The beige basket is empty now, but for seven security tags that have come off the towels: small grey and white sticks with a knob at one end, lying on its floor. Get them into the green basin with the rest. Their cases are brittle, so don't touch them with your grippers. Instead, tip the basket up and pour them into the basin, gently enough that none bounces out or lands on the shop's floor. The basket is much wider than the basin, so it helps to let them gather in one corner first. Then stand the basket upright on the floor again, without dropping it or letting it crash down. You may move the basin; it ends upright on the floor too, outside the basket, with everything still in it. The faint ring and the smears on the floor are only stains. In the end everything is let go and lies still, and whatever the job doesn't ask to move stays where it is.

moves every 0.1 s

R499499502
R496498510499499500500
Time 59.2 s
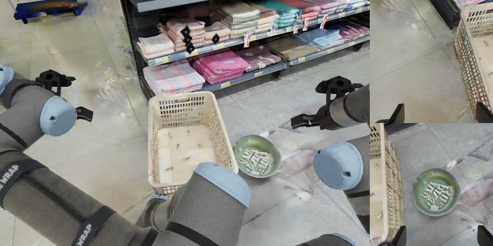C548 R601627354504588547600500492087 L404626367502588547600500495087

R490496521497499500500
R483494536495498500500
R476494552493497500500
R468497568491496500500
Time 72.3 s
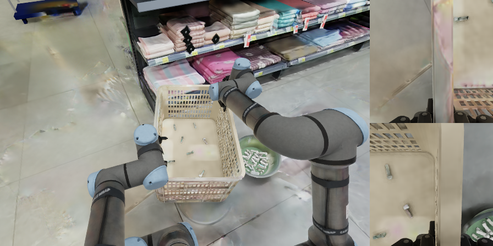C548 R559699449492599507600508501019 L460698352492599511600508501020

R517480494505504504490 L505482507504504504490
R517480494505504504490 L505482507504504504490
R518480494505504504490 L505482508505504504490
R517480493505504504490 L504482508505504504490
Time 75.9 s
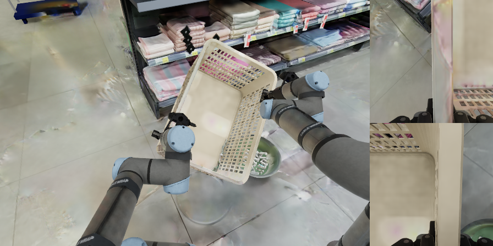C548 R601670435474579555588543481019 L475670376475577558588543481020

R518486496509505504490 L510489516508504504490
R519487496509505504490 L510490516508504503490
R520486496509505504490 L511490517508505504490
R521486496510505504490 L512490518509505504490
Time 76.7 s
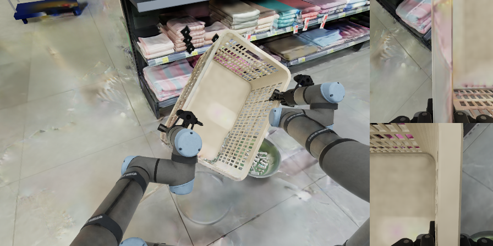C548 R610666433474570567584550480019 L481666384476568569584550481020

R518488496508504503490 L512491516508504503490
R520488495509504503490 L513491517509505503490
R522488495510505503490 L514491518509505503490
R522488495510505503490 L515491518510505503490
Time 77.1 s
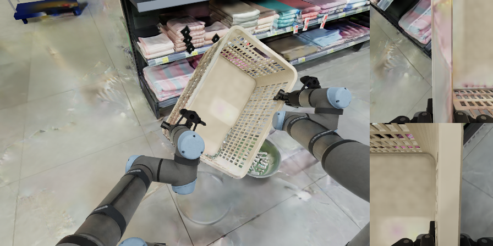C548 R614664432475565572583553481019 L484664387477563574582553481020

R523489495510505504490 L515491518510505503490
R518491496508504503490 L513492515508504503490
R519493496508504503490 L513492515508504503490
R519493496508504503490 L514493515508504503490
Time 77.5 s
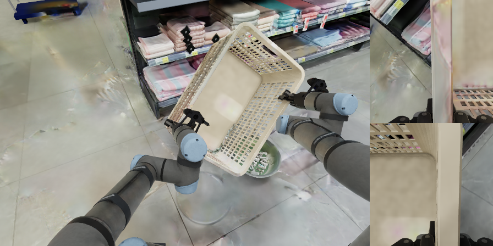C548 R620662431477558578580557482019 L487662392479556580580557482020

R521493495509504503490 L515492516509504503490
R522493495509505503490 L517491517509504502490
R523493495510505502490 L517491518510505502490
R523493495510505502490 L518491518510505502490
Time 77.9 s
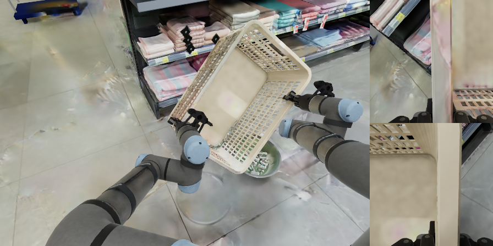C548 R625661430479552583578560483019 L491661395481550584578560483021

R521493495509504502490 L516492516509504502490
R521494495508504502490 L517492516509504502490
R521494495508504502490 L517493515508504502490
R522495494508504502490 L518493516509504502490
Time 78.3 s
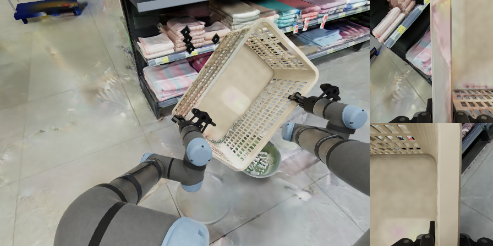C548 R631660429481546587577562484019 L495660399483544588577562484021

R523495494509504502490 L519493516509504502490
R523495494509504502490 L520494516509504502490
R523495494509504502490 L520494516509504502490
R523495494509504502490 L519494516509504502490
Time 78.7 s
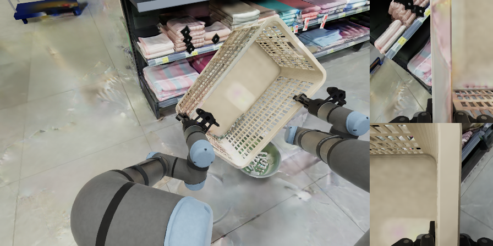C548 R636659427484539591576564486019 L500659402486537592575564486021

R523495494509504502490 L520495515509504501490
R523496493509504502490 L520495514509504501490
R524497493509504501490 L521496513509504501490
R524497493509504501490 L522496513509504501490
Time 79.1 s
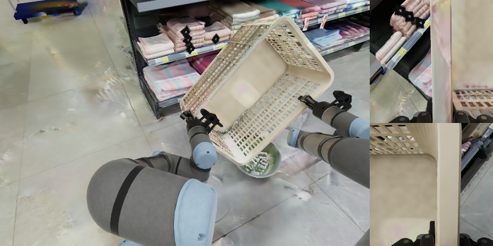C548 R642658426487533594574566488019 L505659406489531594574566488021

R524497493509504501490 L522496513509504501490
R524497493509504501490 L522496513509504501490
R524497493509504501490 L522496513509504501490
R522497494508503501490 L520497512508503501490
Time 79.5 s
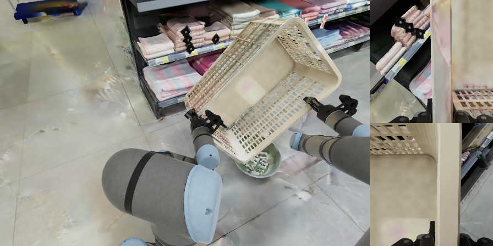C548 R648658424490526596573567490019 L510659409492524597573567490021

R522498494508503501490 L521497511508503501490
R522498494508503501490 L521498510508503501490
R523498494508503501490 L522498509508503500490
R523499493508503500490 L522499509508503500490
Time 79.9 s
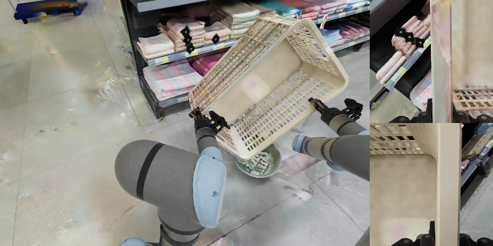C548 R653658422492520598573568492019 L515659411494518598572568492021

R523499493508503500490 L523499509508503500490
R524499493508503500490 L523499509508503500490
R524499493508503500490 L523499508508503500490
R523499493507503500490 L523499508507503500490
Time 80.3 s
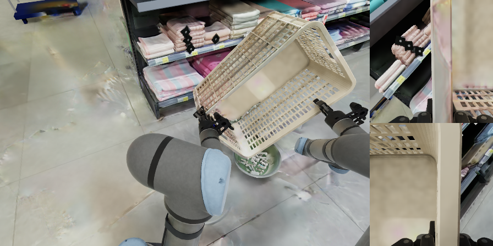C548 R659659421495514599572569494019 L521659413497512599572569494021

R523499494507502500490 L523499507507502500490
R523500494507502500490 L523500506507502500490
R524501494507502500490 L523501505507502500490
R523501494507502500490 L523501505507502500490
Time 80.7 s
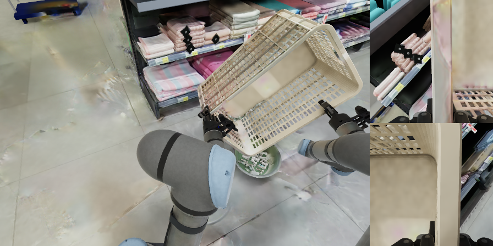C548 R664659419497509600572569496019 L526660414499507600572569496021

R524502493507502500490 L524501505507502500490
R524502493507502500490 L524501505507502500490
R524502493507502500490 L524501504507502500490
R523501494507502500490 L523501504507502500490
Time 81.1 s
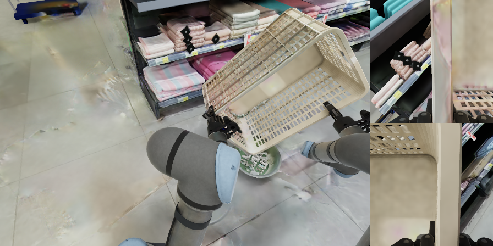C548 R670660418498504600572569499019 L532660415501502600572570499021

R517500495506501500490 L517501503506501500490
R516501496505501500490 L516501502505501500490
R515501496505501500490 L515502501505500500490
R515502496505500500490 L515502501505500500490
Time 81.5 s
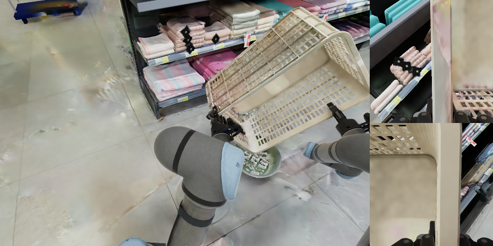C548 R674661417499499600572570501019 L536661415502497600572570501021

R515502496505500500490 L515502501504500500490
R514502497504500500490 L514502500504500500490
R513501497504500500490 L513502500504500500490
R511501497503500500490 L512501500503500500490
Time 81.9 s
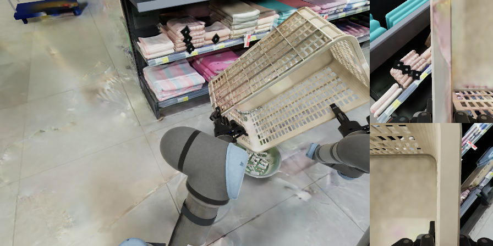C548 R678662416500496600572570503019 L540662415502494600572570503021

R510500497503500500490 L511501500503500500490
R509500497503500500490 L510501501
R508500498 L509501501503500500490
R507500498503500500490 L508500501
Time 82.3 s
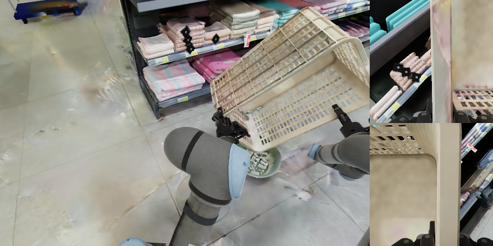C548 R680663415500494600572570504019 L542663415502492600572570504021

R507500498 L507500500
R506500498 L506500500
R505499498 L506500500502500500490
R505499499502500499490 L505500500
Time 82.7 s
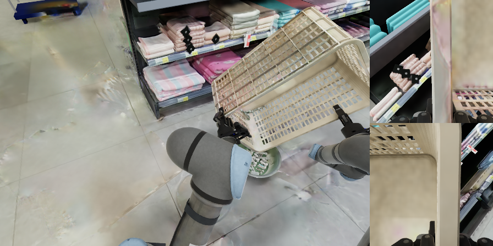C548 R682663415500493600571570505019 L544663415502491600571570505021

R504499499 L505500501
R504499499 L504499501
R504499499502500500490 L504499501502500499490
R504499498 L504499500
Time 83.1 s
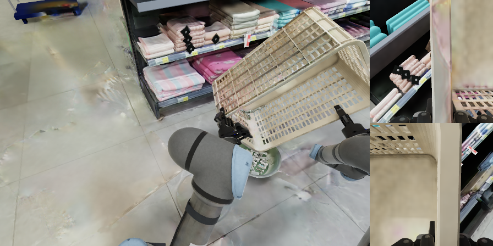C548 R683663415500492600572569505019 L545663415502490599571570505021

R504499498 L504499500
R504499498502500500490 L504499500
R504499499 L504499500
R504499499 L504499500502500500490
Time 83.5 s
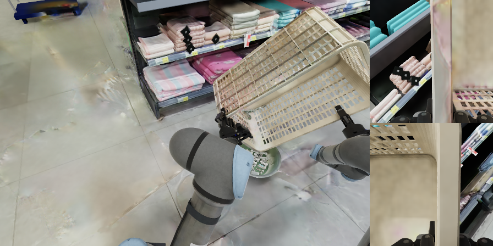C548 R684664415500491600571570506019 L546664415502489599572569506021

R504499499 L504499501
R503499499502501499490 L504499501
R502499499 L503499501
R501499499 L502499500
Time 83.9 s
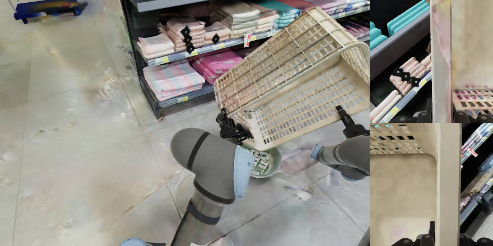C548 R685664415500490600572569506019 L546664415503488599572570506021

R501498499
R500498499
R500498500
hold
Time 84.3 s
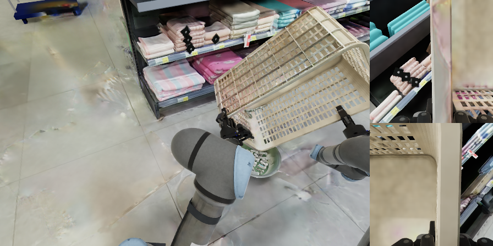C548 R685664414501490599572569507019 L547664415502488599572569507021

hold
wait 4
R497499503505499501490 L498499501506500500490
R495498506511498501490 L495497501511499500490
R492503509516498501490 L493501501516499500490
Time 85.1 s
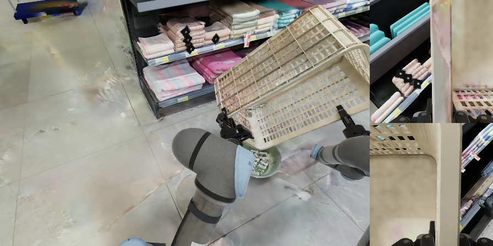C548 R685663415501485599572569510019 L546663415502484599572569510021

R490508511519497501490 L491505502519498501490
R492509508516498501490 L492507501517499501490
R494509505513498501490 L494507500513499501490
R496507502509499501490 L496506500509500500490
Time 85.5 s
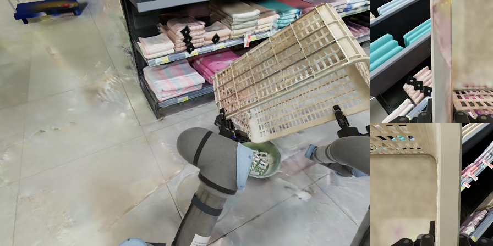C548 R683665417499472596572567520019 L545664415501470595571567520021

R498506501506499500490 L498505499507500500490
R499504500505500500490 L499505499505500500490
R499504500504500500490 L499504499505500500490
R499503499504500500490 L499503498504500500490
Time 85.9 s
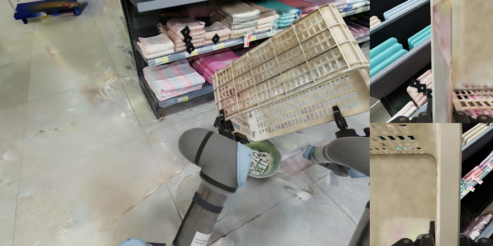C548 R683666417499467594572566524019 L545666415501465594571566524020

R499503498504500500490 L499503498504500500490
R499503497504500500490 L500502497504500500490
R499502497504500500490 L500502497504500500490
R500502496504500500490 L500502496504500500490
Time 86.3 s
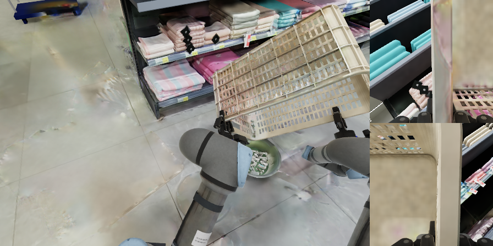C548 R683666416499464593572565526019 L544666414501462593572565526020

R500502495504500500490 L500501495504500500490
R500502494504500501490 L500501494504500500490
R500502493504500501490 L500501493504500500490
R500502492504500501490 L500501492504500501490
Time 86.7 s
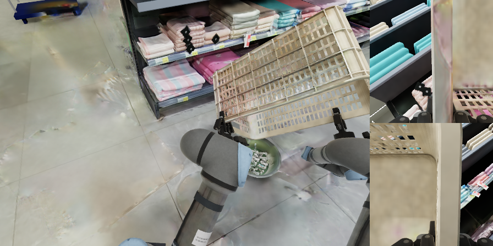C548 R683666415499460592572564528019 L544666413500459591572564528020

R500502492503500500490 L501502491504500501490
R500502491503500500490 L501502490504500501490
R501502490503500500490 L501502489504500500490
R501502490504500500490 L501502489504501500490
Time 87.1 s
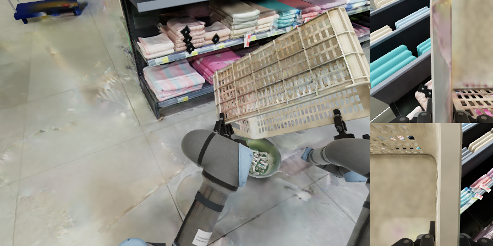C548 R682667412499457590572563530019 L544667411500456590571563531021

R501502490504500500490 L501502489504501500490
R501503490504500500490 L501502489504501500490
R501503489504500500490 L501502489504501500490
R501503489504500501490 L501502489504500500490
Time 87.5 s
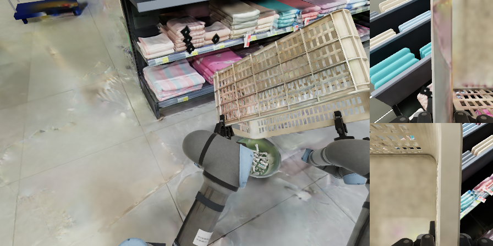C548 R682667410499454589572561533019 L544667408501453588572562532020

R501503489504500501490 L501502489504500500490
R501503489504500501490 L501502489504500500490
R500503489503500500490 L500502489504500501490
R500501498500500500490 L500501498501500501490
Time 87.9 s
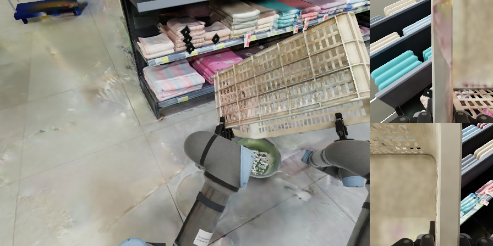C548 R682667407499451587572560535019 L544668405500450587572561535020

R500500507496500500490 L500499506497500501490
R500499515493500500490 L500497514494500500490
R500498521491500500490 L500496520492500500490
R499495524490499500490 L499494523491500500490
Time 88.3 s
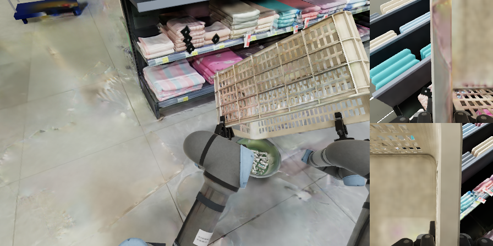C548 R683668409499455589572562532018 L544668408501453588571562532020

R499495525490499500490 L499494524490500500490
R499496522491499500490 L499494521491500500490
R499493519487500500490 L499491518487500500490
R499489517482500500490 L499487516483500499490
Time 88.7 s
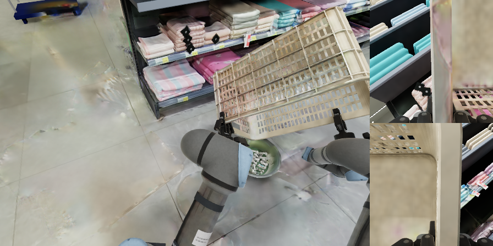C548 R683667415499462593572564527019 L545667413501461592571565527020

R499488513482500500490 L499486513483500499490
R493488510482500500490 L493487509483500499490
R488490507483500500490 L488488506484500500490
R483491505485499500490 L484489503485500500490
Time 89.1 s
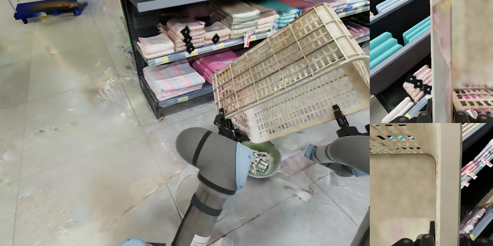C548 R682664417499476597572568517018 L544664416500474597571568518021

R481491504486499500490 L481489502486500500490
R484493503489499500490 L485492501489500500490
R484494502491499500490 L484493500492500500490
R484495502493499500490 L485494500494500500490
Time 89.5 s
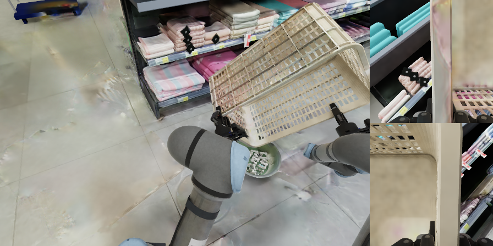C548 R678663418499486599571569511019 L540662416500484599571570511021

R484495502495499500490 L484495499495500500490
R484496502495499500490 L484495499496500499490
R485496502496500500490 L485496499496500499490
R486496502496500500490 L486496499496500499490
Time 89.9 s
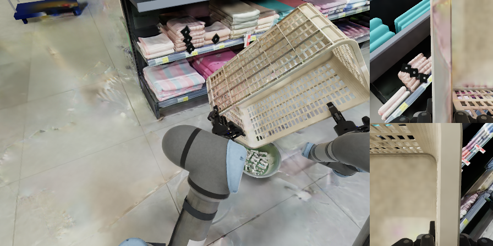C548 R675662419498490599571569509019 L536661416500487599571570509021

R487496501497500500490 L487496499497500500490
R488497501497500500490 L489496499497500500490
R489497501 L490497499
R490497501497499500490 L491497499497500500490
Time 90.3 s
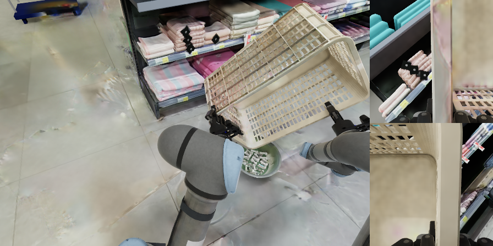C548 R672661419498492600571570507018 L534660416500490599571570507021

R491497501 L492497499
R492497501 L492497499
R492498501 L493498499
R493498501 L493498499
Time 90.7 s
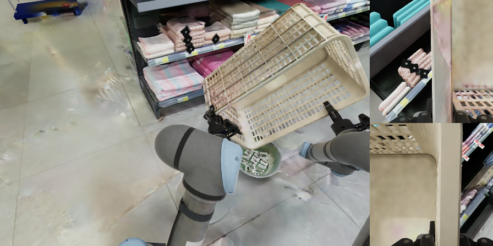C548 R670661419498493600571570506018 L532660416500491600571570506020

R494498501498500500490 L494498499498500500490
R494498501 L494498499
R495498500 L495498499
R495498500 L495498499
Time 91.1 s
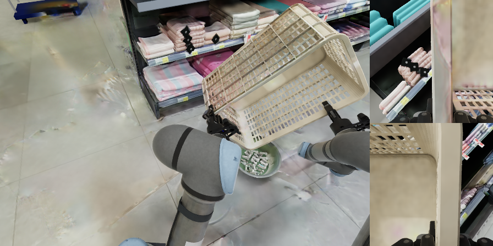C548 R669661419498494600571570505018 L531660416500493600571570505020

R495498500 L495498499
R495498500498499500490 L495498499499500500490
R495498501 L495498499
R495498501 L495498499499499500490
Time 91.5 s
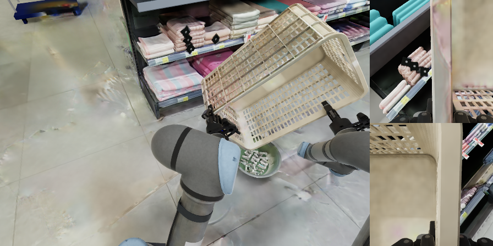C548 R668660419498495600571570505018 L530659416500493600571570505020

R494498501 L495498499
R494498500 L495498499498499499490
R495498500 L495499500
R496498500 L496499500
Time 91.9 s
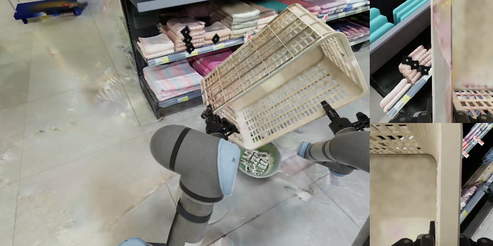C548 R667660420497496600571570505018 L529659416499494600571570505021

R497498500 L497500500
R497498500 L498500500
R498499500
hold
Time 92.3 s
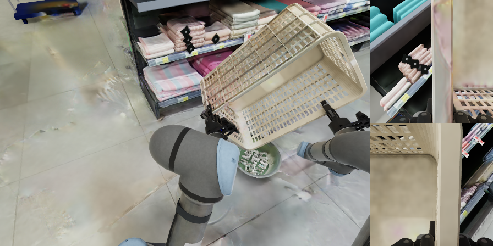C548 R667660420497496600571570505019 L528659416499495600571570504020

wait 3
R493499501498500500490 L494499498499500500490
R488499502496499500490 L488498497497500500490
R482498503494499500490 L483497496495499500490
R479498503493498500490 L479497495494499500490
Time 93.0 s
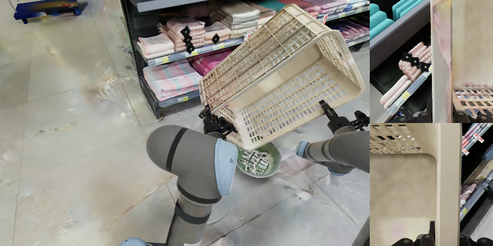C548 R664659420497499600571570503019 L526659416498497600571570503021

R477499503493498500490 L478497495493499500490
R476499503493498500490 L477497494493499500490
R475499503493498500490 L476497494493499500490
R477499503494499500490 L478497495494499500490
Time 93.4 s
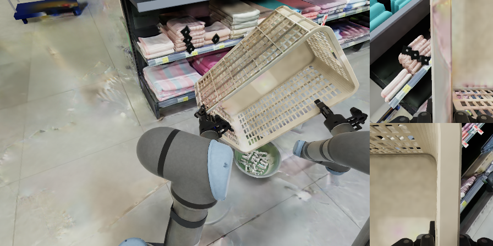C548 R659659421495505600571570500019 L520658415497503600571570500021

R477499503493499500490 L478498494493498499490
R477500503493498499490 L478498493493498499490
R477500503492498499490 L478499492492498499490
R476500503492498499490 L477499492492498499490
